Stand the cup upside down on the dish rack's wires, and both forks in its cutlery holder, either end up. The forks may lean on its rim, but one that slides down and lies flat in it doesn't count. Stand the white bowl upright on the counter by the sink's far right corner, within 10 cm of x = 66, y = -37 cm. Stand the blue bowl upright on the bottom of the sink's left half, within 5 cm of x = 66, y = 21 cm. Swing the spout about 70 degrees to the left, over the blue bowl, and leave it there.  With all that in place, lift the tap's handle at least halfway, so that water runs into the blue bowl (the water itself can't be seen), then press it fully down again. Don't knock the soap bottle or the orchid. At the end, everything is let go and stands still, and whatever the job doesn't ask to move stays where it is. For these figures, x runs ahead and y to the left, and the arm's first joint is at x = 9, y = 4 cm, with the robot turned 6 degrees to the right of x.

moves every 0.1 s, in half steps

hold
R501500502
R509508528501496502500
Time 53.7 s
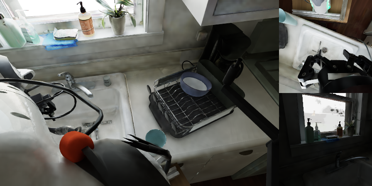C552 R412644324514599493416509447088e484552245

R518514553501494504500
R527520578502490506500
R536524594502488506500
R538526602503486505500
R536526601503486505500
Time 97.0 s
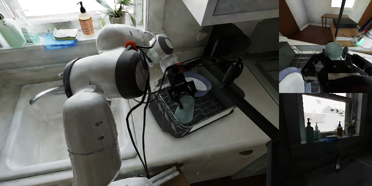C552 R553667361538549422410500456066e478577323

R488530489
R488530489
R488532489
R488534489
R491530489
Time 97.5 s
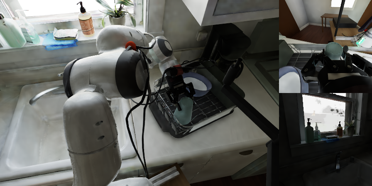C552 R552669361537549421410499457066e477578323

R493526490
R494522492
R497520492
R498516494
R501512494
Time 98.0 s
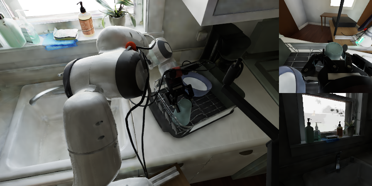C552 R551671360536550421410498457066e477578323

R503508498
R504504499
R504504499
R504504499
R504504499
R504504499
R504504499
R504504499
R504504499
R504504499
R504504499
R504504499502500499520
R504502499502500499520
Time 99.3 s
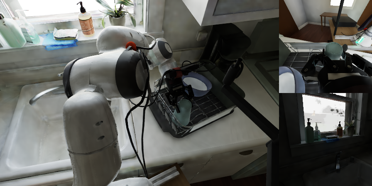C552 R551672360536551422410498457069e477578323

R503502501502500499520
R501496497500500500513
R493472507
R486452519
R479426530
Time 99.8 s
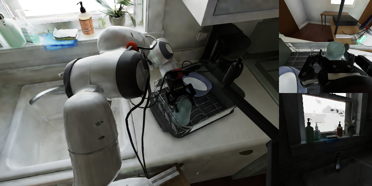C552 R552672360536552423409500457085e478577323

R473402539
R477398552499494506495
R483404562501486512495
R499432570503474519486
R510458577507464524490
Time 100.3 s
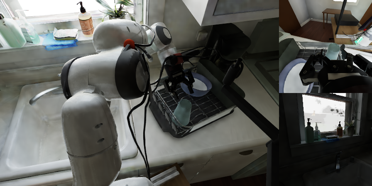C552 R550660371538557428412498452073e478576321

R520480581509458528483
R526490583510454529490
R530494581511454531482
R530492574510456529489
R523488559507464524492
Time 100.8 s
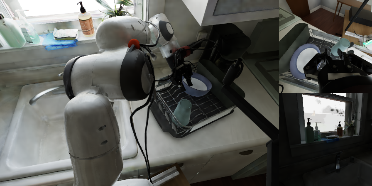C552 R555661385544571444428490431049e480574320

R517488551506468520493
R511488546504472517493
R506490542503476515500
R502490532502480513500
R502490528501482512500
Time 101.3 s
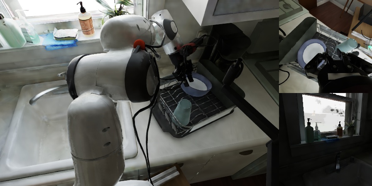C552 R559661392545576453438489422041e482573319

R499490524501484512500
R499490524499484513500
R497490521501486512500
R495492522501488512494
R495492522501488512494
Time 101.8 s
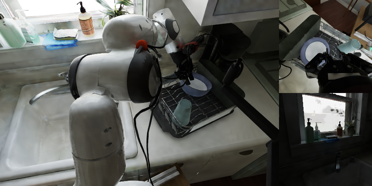C552 R560661395545579457444488418038e483573319

R495492518499488510500
R493492514499490510500
R492492510498492508500
R491492508497494507500
R490490507497494507500
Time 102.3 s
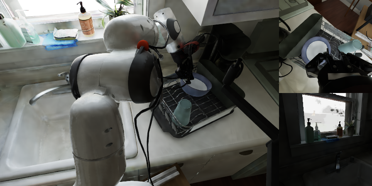C552 R561662396545580459446488417035e484573319

R490490507497494507500
R492490506497496507500
R494492502
R495494496
R497498495
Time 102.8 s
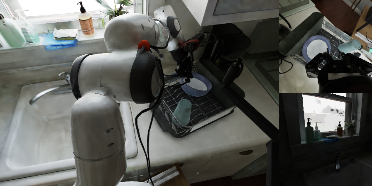C552 R559660397543581460448486416035e485573319

R498500497
hold
hold
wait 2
R510522493
R517538486501500497500
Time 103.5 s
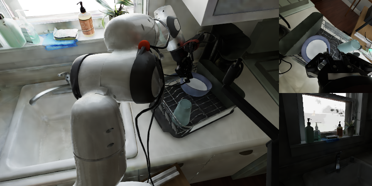C552 R559661396543581459448485416035e485573319

R519546485
R522552486
R520550487
R517546489
R513536491
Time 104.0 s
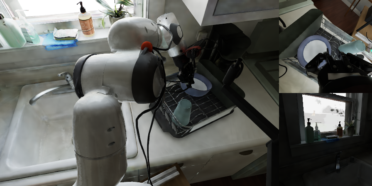C552 R562667394542580458448483416035e486574320

R513530494503500493500
R513528494503500493500
R513528494503500493500
R513526494503500493500
R514524496504500495500
